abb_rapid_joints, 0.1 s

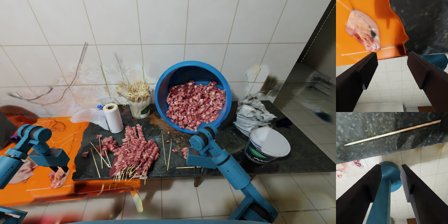R joints 132 -108 55 73 12 -116 -128, 451 -166 89, 1 0 -100, -15 -99 -1, 31. L joints -109 -66 104 -93 -29 106 -13, 469 566 63, 0 0 -100, -4 -100 0, 48. Torso joints 317. Base. Camera 60 0 798, 77 -1 -63, 0 -100 1
T_ROB_R: MoveAbsJ [132.3,-108.2,54.9,73.1,12.4,-116.0,-128.0], vmax, fine, tool0;
T_ROB_R: g_MoveTo 30.5;
T_ROB_L: MoveAbsJ [-109.3,-65.6,104.0,-93.5,-28.7,106.1,-12.8], vmax, fine, tool0;
T_ROB_L: g_MoveTo 48.5;
Set_torso [317.0];
Set_base [0.0,0.0,0.0];

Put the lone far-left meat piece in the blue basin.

T_ROB_R: g_MoveTo 30.9;
T_ROB_L: g_MoveTo 48.0;
Set_base [9.6,-2.8,-0.1];
